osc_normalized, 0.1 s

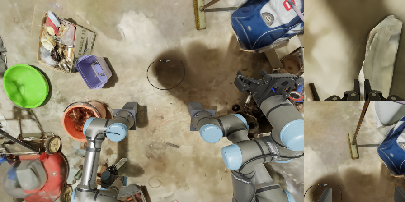R 375 -336 772, 50 2 -87, 1 -100 -1, 87. L -615 472 55, 7 -5 -100, -58 -81 0, 9. Camera 433 16 1442, -26 5 -97, -1 -100 -5

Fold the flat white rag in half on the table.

[0.000, 0.000, 0.000, 0.000, 0.000, 0.000, -0.99, 0.004, 0.000, -0.007, 0.000, 0.000, 0.000, 0.99]
